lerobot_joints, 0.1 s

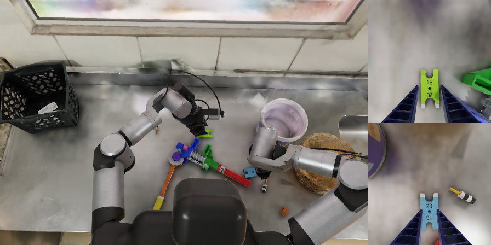R joints -101 -80 99 -126 95 -76 -121, 304 -286 59, 6 -29 -96, -98 -19 0, 24. L joints -85 29 -61 -58 97 67 137, 471 -68 58, 0 -53 -85, -100 0 0, 36. Camera 7 32 1181, 40 0 -92, 3 -100 1
{"right_j1.pos": -101.1, "right_j2.pos": -80.0, "right_j3.pos": 98.8, "right_j4.pos": -125.9, "right_j5.pos": 94.7, "right_j6.pos": -76.3, "right_j7.pos": -120.8, "right_grip.pos": 23, "left_j1.pos": -84.6, "left_j2.pos": 28.8, "left_j3.pos": -61.1, "left_j4.pos": -57.6, "left_j5.pos": 97.3, "left_j6.pos": 67.2, "left_j7.pos": 137.2, "left_grip.pos": 35}

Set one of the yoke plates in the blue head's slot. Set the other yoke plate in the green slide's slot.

{"right_j1.pos": -101.1, "right_j2.pos": -80.1, "right_j3.pos": 98.8, "right_j4.pos": -125.9, "right_j5.pos": 94.7, "right_j6.pos": -76.2, "right_j7.pos": -120.9, "right_grip.pos": 27, "left_j1.pos": -84.6, "left_j2.pos": 28.8, "left_j3.pos": -61.1, "left_j4.pos": -57.6, "left_j5.pos": 97.3, "left_j6.pos": 67.2, "left_j7.pos": 137.1, "left_grip.pos": 38}
